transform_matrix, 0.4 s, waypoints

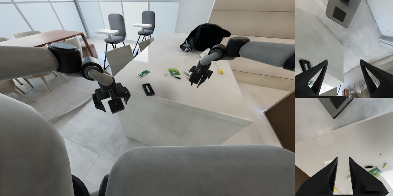R 518 -221 107, 1 1 -100, 63 77 1, 30. L 353 200 122, -1 0 -100, -46 89 0, 89. Base. Camera 63 61 459, 71 -1 -71, -2 -100 0
right matrix: -0.773 0.634 0.006 0.518 0.634 0.773 0.009 -0.221 0.001 0.010 -1.000 0.107; gripper: 0.030
left matrix: -0.886 -0.463 -0.010 0.353 -0.463 0.887 -0.004 0.200 0.011 0.001 -1.000 0.122; gripper: 0.089
base: 0.000 0.000 0.000

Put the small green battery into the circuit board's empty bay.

right matrix: -0.814 0.581 -0.009 0.532 0.581 0.814 0.009 -0.227 0.012 0.002 -1.000 0.102; gripper: 0.029
left matrix: -0.924 -0.383 -0.011 0.354 -0.383 0.924 -0.005 0.202 0.012 0.000 -1.000 0.125
base: 0.000 0.000 0.001
